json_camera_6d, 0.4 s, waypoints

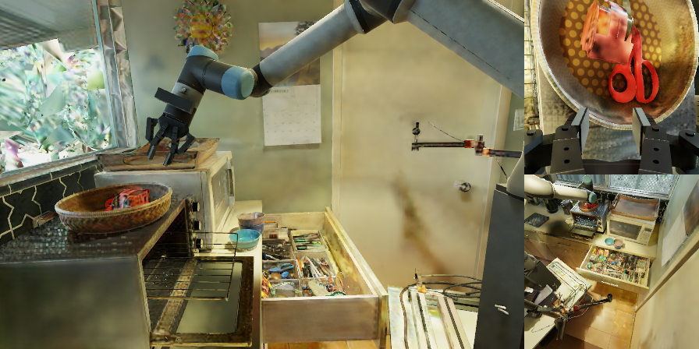R -269 -48 779, -40 92 0, -92 -40 -2, 36. Camera 496, -4 -98 -21
{"arm": {"position": [-0.269, -0.048, 0.779], "rotation": [0.022, 0.006, -1.000, -0.916, -0.401, -0.023], "gripper": 0.036}}

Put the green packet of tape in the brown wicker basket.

{"arm": {"position": [-0.117, -0.080, 0.839], "rotation": [-0.483, -0.093, -0.871, -0.807, -0.337, 0.484], "gripper": 0.036}}
